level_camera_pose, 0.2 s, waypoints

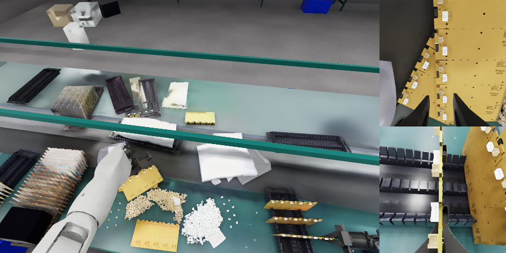R 535 886 157, -78 61 16, 7 -16 98, 2. L -290 892 462, -2 99 10, 55 9 -83, 26. Base. Camera 965, 0 76 66, 100 0 0
R634722289422561516507484598002 L428723366498599510555509417026 B500500500

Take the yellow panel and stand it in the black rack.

R634722289422561516507484598000 L427723366498599510555510417027
